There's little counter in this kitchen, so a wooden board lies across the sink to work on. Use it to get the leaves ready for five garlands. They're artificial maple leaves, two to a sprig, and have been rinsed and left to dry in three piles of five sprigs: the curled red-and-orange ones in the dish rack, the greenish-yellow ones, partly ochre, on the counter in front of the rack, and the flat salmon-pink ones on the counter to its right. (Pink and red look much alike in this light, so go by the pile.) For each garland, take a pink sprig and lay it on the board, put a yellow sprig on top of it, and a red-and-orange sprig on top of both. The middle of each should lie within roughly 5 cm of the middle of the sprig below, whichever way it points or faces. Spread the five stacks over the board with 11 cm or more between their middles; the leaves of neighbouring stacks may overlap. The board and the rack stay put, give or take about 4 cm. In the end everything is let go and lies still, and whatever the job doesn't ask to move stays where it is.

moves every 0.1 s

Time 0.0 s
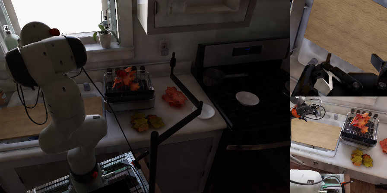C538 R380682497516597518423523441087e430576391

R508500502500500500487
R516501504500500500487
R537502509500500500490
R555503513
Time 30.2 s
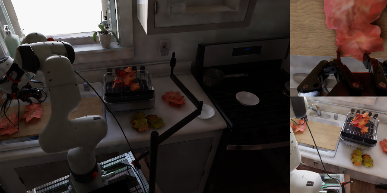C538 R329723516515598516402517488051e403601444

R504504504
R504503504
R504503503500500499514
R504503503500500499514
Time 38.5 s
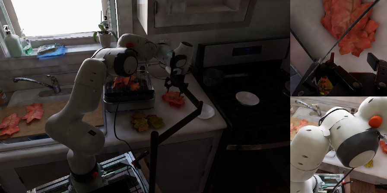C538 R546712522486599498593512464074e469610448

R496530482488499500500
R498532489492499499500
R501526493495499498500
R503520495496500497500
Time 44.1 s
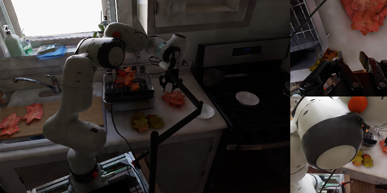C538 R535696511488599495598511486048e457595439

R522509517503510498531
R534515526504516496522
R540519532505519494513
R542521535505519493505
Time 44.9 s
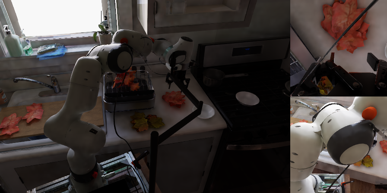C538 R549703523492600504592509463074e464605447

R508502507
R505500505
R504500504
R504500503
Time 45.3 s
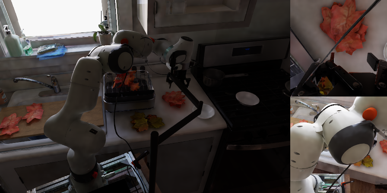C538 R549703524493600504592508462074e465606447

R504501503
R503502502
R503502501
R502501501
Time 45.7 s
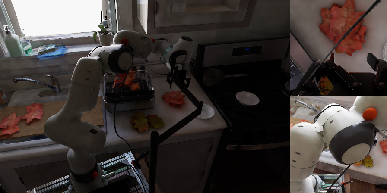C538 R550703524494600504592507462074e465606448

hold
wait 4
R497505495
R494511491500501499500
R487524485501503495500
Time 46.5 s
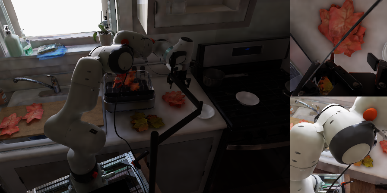C538 R551705524495600505592506461074e464606448

R480534479502505491500
R475540479502506490500
R472540480503506491500
R477533484502504494500
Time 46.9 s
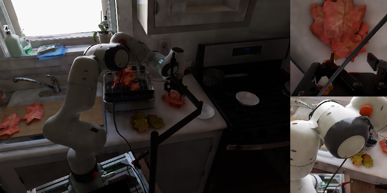C538 R548718522506600507590498456074e460605449

R483527487501502497500e483497505
R489518489e487500506
R494513493
R497508495
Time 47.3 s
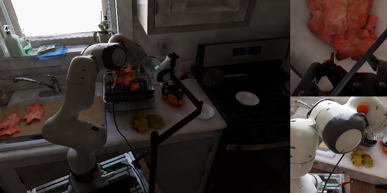C538 R546724520508599508588497453074e457605451

R497505495500497499500
R498502495500497500500
R497500495500497500500
R496500496500496500500
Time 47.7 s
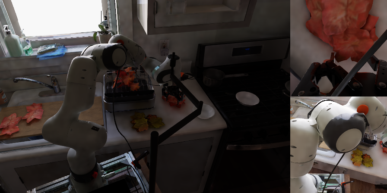C538 R546725520508599508588497452074e457606451

R496500496500496500500
R496500496500497500467
R496499497500498500467
R497498498500499500470
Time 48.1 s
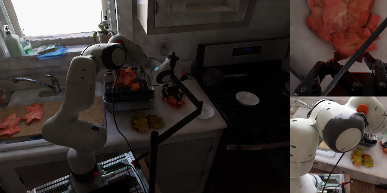C538 R546726519508599508589497455058e456606451

R497497499500500500479
R498497499500500500487e495499502
R498497499500500500488e495500502
R499498500500500500488
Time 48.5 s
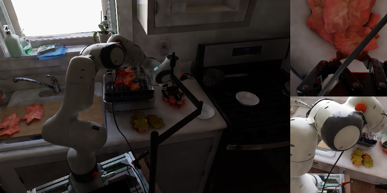C538 R545725519508599508589496455053e455606451

hold
hold
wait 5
R499495500
R500489500
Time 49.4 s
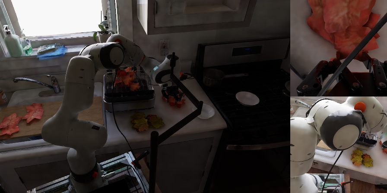C538 R545725519508599508589496455053e455605451

R498476500
R497464500500499501490
R490448498500495501490
R485437495499492500490
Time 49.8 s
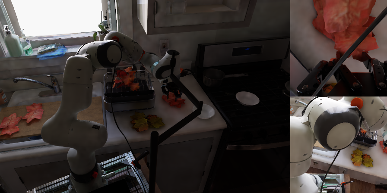C538 R544715519507599509590497457053e452601448

R475432492499486500490e480462463
R465432488499482500490
R455439485499476500490
R449446483498472500490
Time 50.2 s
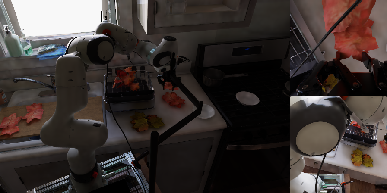C538 R535696519506599510597497475053e447591438

R443455483498467499490
R440461483498464499490
R436469483498461498490
R433474483498459497490
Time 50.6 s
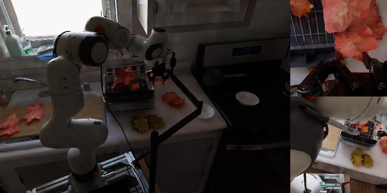C538 R518685515502600509599497511053e443582423

R429480485498457497490
R426484486498455496490
R424489486497454496490
R424492486497453495490
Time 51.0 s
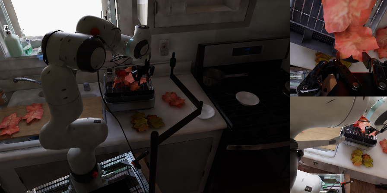C538 R495682512500600506584496554053e442578408

R425496487497453495490
R426498487497452495490
R427501488497452495490
R427503489496451495490
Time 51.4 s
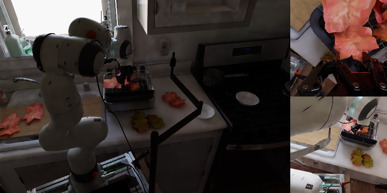C538 R470683509500600502548498588053e442577399

R428504490496451495490
R429505491496451495490
R430507493496451496490
R430508494495450497490
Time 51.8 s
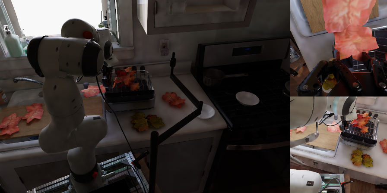C538 R445686506501600497498503600053e441576397

R430508495495450497490
R430509496495450498490
R429511498495451500490
R429513500495451501490
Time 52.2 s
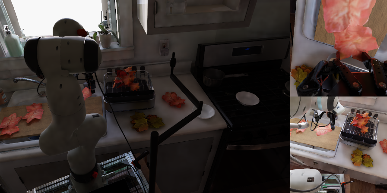C538 R421689503502600493448507585053e438576399

R428516502495452502490
R428517505495452502490
R428518508495453502490
R428519511495454503490
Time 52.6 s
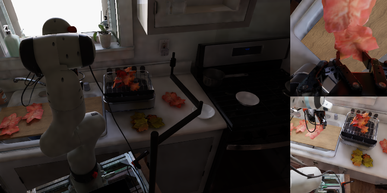C538 R398694499502599488413508549053e432577404

R429523512496459503490
R429527513496462503490
R433532514498469502490
R435537515499474502490
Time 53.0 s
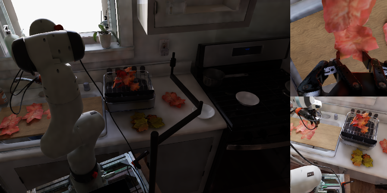C538 R377701497503599484401505512053e422579413

R445543516500481501490
R452547516500486501490
R467546517501492500490
R477543517501495500490
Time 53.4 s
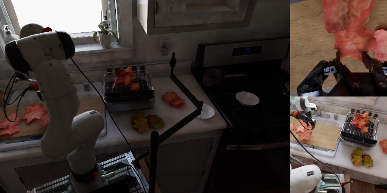C538 R364713497504598483400503497053e411583420

R487536517
R491529516
R494522515
R494517514
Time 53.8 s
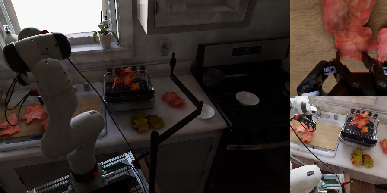C538 R363721498505598482400504495053e407587425

R495511513
R495507513
R495505513
R495504513
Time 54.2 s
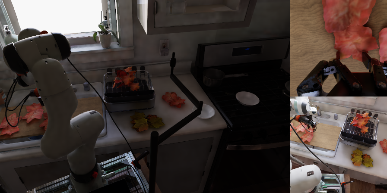C538 R363723498505598482400504495053e406587425

R495504512503501501514
R495504512503501501514
R496504510502501500514
R498504507501501500506
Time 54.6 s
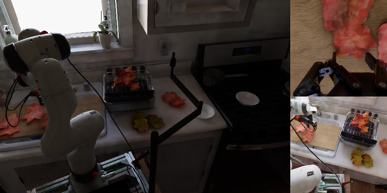C538 R361723500504599484400503495067e406588426

R499502505
R500501502
hold
hold
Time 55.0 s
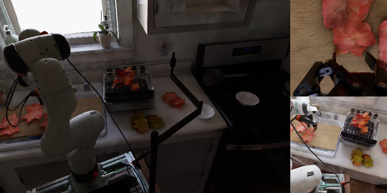C538 R361724501504599484400503495067e405588427

R500499499
hold
hold
hold
hold
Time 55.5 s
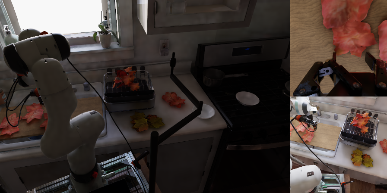C538 R361724501504599484400503496067e405588427

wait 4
R500492500
R500485501
R502471503
R504459504
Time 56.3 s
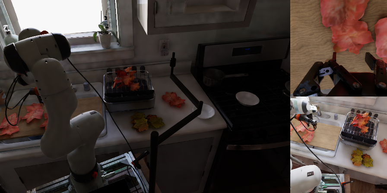C538 R360721502503599485400502496067e406587426

R517451504499502498508
R530448505499504497508
R548452504500507497506
R560456502500510496500
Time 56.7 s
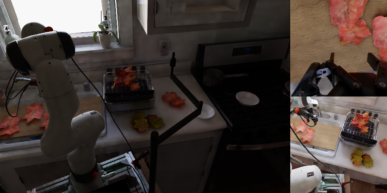C538 R367707506503599486400503501075e413583421

R572464498501516496500
R579469494501521495500
R584474491501527495500
R586477489502531495500
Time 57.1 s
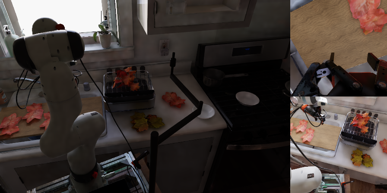C538 R389698508503599488403506525075e423579415

R588481487502534495500
R589483486503536495500
R589485485503538495500
R589487486503539495500
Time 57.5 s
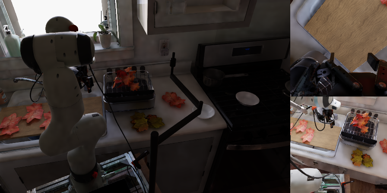C538 R416693508504599490420509560075e432577407

R588488486503539495500
R588490487503539495500
R588491487503539496500
R587492488504540496500
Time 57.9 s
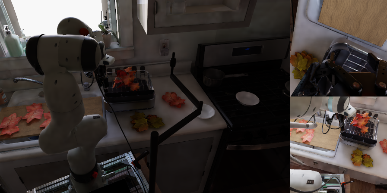C538 R440690507504600492447509585075e438577402

R587494489504540496500
R587495490504539496500
R587497493504539497500
R587497496504539497500
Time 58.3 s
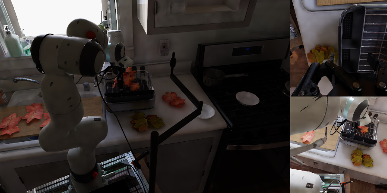C538 R470688504504600495492505600075e442577399

R588499499504539496500
R588502502503539496500
R586506505502538497500
R584509508502538498500
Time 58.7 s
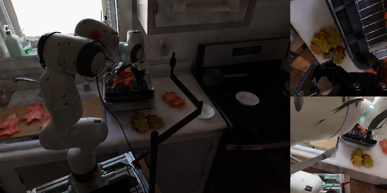C538 R496687502505600499532500595075e443577404

R582514513502536498500
R580517516501535498500
R576523522501534498500
R574527528500533499500
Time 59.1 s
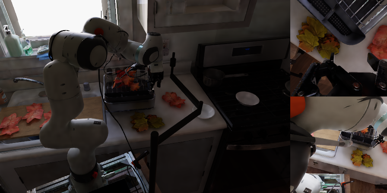C538 R517690505504600501564497576075e444581418

R572532536500530499500
R571536543499528498500
R569540550498524499500
R567542555498520500500
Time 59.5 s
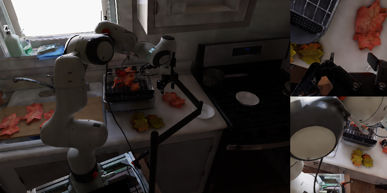C538 R537699515505600503584494554075e449593439

R559539554497514501500
R552535550497509501500
R539527541498504501500
R529519534
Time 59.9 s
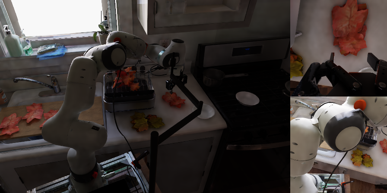C538 R552709526506600501589494545075e458609453

R516511523
R507504516
R501501511
R498500508
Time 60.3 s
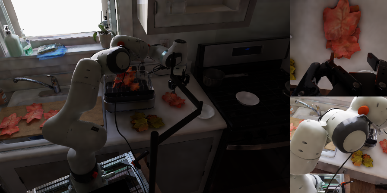C538 R555710530507600500589494545075e461615456

R497500506
R497502505
R498502504
R499502502
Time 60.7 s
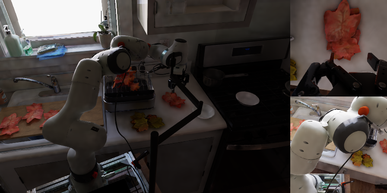C538 R555710531505600500589495545075e462615456

R500502501
hold
hold
hold
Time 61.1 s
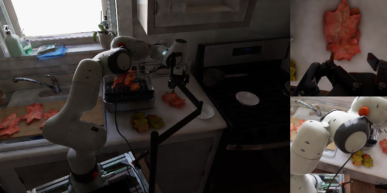C538 R555711531505600500589496545075e462616457

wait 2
R501502493
R503505487
R506513475499500499500
R507521465499500498500
R506529466499500497500
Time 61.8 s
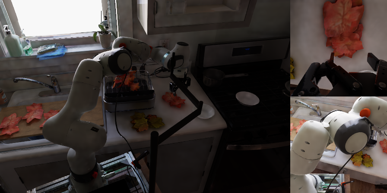C538 R557715526505600498589496545075e463616456

R504534470499500496500
R501531480500500497500
R499529489
R499523495
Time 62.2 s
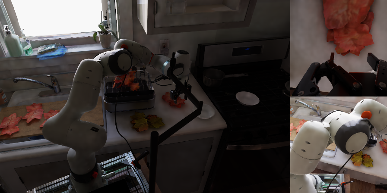C538 R558724520506600497590496544075e463617457

R500519498501499498500
R501512499501499498500
R501506499501499498500
R502502499501499498500
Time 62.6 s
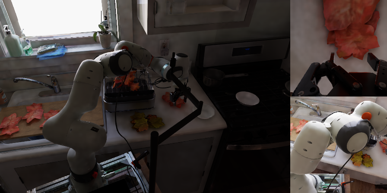C538 R558728520506600496590496544075e463619458

R502501499502499498500
R502500499502499498500
R502501499501499498500
R500501498501499498467
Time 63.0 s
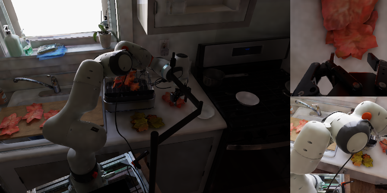C538 R559728520507600497589495544073e463619458

R499500498501499499467
R498499499500499499469
R497498499500500500478
R496497500500500500486
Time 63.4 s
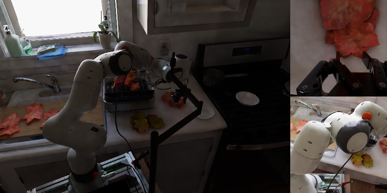C538 R559729520508600498589494545054e463618458

R496497499500500500488
R498497499500500500488
R499498499500500500488
hold
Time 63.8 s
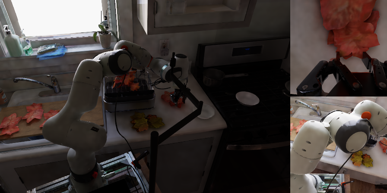C538 R558728520508600498589494545053e462618457

hold
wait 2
R501494500
R501488500
R501476499
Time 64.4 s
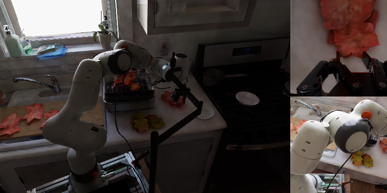C538 R558727520508600499589493545053e462616457

R500465498
R496449494500496501490
R491437489500493502490
R482431485500489503490
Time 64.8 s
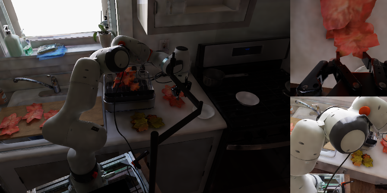C538 R559713520509600502587491548053e460610453

R474431483501487504490
R462438483501483504490
R454446483501480504490
R444456485501476503490
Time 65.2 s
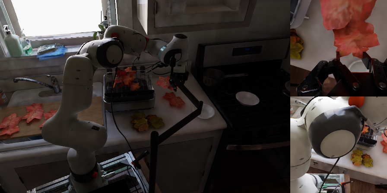C538 R550695518507600506578491562053e455598443

R437463487501473503490
R430471489501470502490
R426475492501468500490
R422481495501465499490
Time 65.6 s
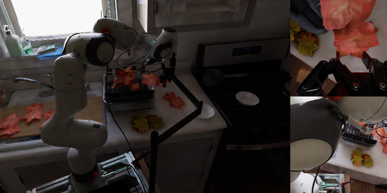C538 R530686517502600509555492583053e448587431

R419485498501464498490
R418489500500463497490
R418492501499462496490
R419494502498462495490
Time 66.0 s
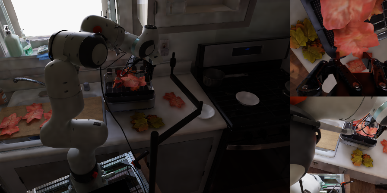C538 R504684519500600508519492598053e442581418

R421496503498462495490
R422499504498462495490
R424501505497461495490
R426503506497461495490
